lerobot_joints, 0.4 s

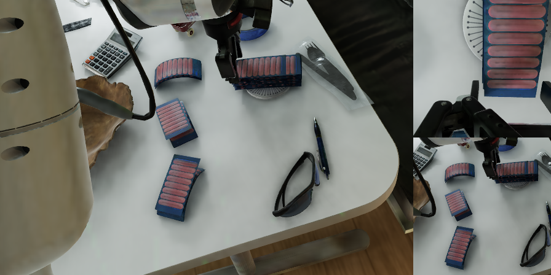R joints -6 35 8 -111 -5 147 -89, 619 16 50, 0 0 -100, -100 -5 0, 70. Camera -17 -219 717, 54 31 -78, 18 -95 -25
{"j1.pos": -5.9, "j2.pos": 35.0, "j3.pos": 7.7, "j4.pos": -110.8, "j5.pos": -5.0, "j6.pos": 146.9, "j7.pos": -89.3, "grip.pos": 79}

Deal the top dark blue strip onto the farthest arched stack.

{"j1.pos": -5.8, "j2.pos": 35.1, "j3.pos": 7.6, "j4.pos": -110.9, "j5.pos": -5.1, "j6.pos": 147.2, "j7.pos": -88.7, "grip.pos": 79}
